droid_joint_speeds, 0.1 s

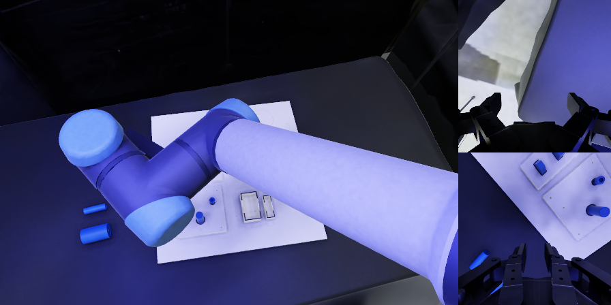R joints -151 -75 113 -128 -90 76, 386 122 100, 1 0 -100, -73 -68 0, 25. L joints -150 -95 125 -120 -90 13, 277 571 152, 0 0 -100, 30 -95 0, 85. Camera 146 8 748, 43 -12 -90, -26 -97 1

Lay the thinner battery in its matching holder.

[0.26, 0.61, -0.68, 0.07, 0.00, 1.78, 0.70, 0.00, 0.00, 0.00, 0.00, 0.00, 0.00, 0.00]
